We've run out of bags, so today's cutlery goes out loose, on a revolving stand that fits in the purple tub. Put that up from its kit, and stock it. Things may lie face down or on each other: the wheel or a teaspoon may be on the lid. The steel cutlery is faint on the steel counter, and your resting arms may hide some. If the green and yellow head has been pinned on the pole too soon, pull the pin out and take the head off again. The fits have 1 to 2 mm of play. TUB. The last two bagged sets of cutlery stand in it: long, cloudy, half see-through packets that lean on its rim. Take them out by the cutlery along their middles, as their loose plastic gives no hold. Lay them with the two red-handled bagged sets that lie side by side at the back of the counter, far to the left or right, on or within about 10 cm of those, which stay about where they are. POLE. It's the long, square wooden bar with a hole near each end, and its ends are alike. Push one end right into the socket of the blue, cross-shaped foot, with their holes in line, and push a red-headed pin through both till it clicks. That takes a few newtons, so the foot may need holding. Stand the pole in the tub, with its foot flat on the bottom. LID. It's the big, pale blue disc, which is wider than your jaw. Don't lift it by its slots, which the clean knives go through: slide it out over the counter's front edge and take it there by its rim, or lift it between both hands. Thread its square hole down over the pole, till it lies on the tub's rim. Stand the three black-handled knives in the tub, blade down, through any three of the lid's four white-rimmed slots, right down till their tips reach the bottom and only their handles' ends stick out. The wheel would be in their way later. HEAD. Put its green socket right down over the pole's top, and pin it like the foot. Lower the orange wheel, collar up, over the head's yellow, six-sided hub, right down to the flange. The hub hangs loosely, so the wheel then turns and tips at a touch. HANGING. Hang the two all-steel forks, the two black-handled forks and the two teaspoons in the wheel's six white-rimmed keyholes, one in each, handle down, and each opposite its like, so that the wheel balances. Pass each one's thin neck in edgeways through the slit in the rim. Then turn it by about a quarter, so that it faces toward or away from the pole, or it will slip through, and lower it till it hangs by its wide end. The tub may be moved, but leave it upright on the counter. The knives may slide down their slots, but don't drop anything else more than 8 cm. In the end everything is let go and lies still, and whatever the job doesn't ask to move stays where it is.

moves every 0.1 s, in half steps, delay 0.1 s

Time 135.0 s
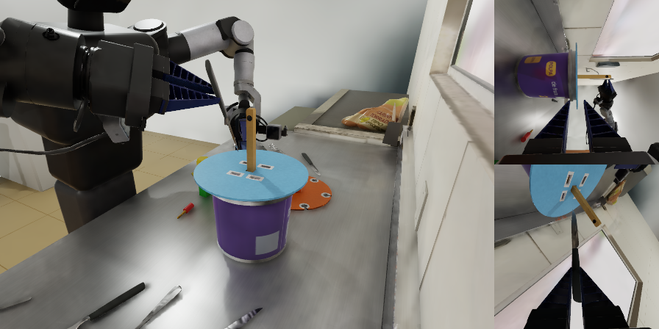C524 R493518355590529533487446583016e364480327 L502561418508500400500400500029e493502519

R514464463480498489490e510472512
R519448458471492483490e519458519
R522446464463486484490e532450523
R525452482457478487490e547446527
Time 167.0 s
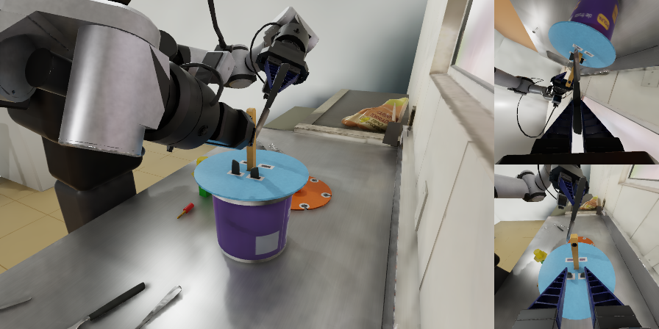C524 R501542376538541583591500458035e410497322 L515525407472546416593533487016e496522513

L457494450501528467490e521474456
L462494458499526470490e516474461
L466496465500524474490e512476465
L473498474503518479490e509480470
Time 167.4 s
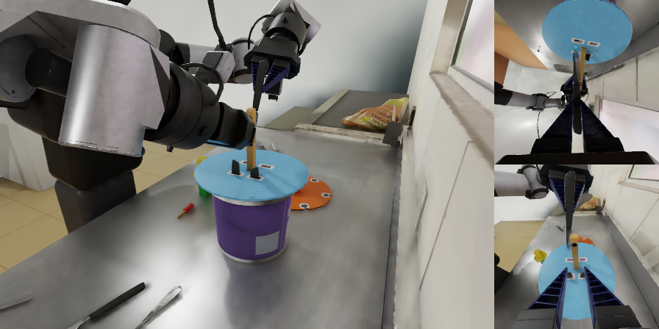C524 R501542376538541583591500458035e410497322 L506524397467553422594511467016e501517504

L481498481501514484490e506482477
L485498486500510488490e504486485
L492500491501506494490e503492491
L497498496e501498496
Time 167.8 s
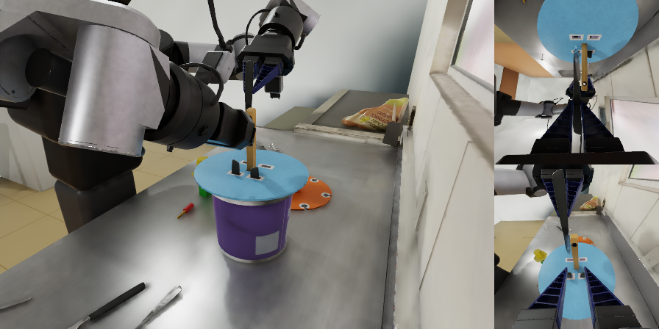C524 R501542376538541583591500458035e410497322 L502524393465557426591501458016e502514500

hold
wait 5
L502504500
L500506500
L500508500
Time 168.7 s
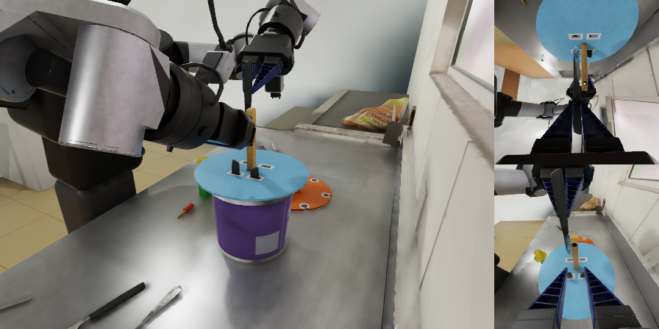C524 R501542376538541583591500458035e410497322 L502524393465558426591500458016e502514499

L500508500
L500506500e498488512
L498508500e496486515
L500508502
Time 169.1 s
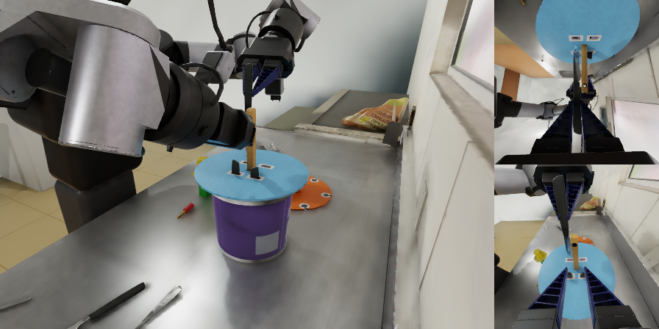C524 R501542376538541583591500458035e410497322 L502525393465557426591501458016e502513500

L498508500
L500508500
L500508502
L500508502
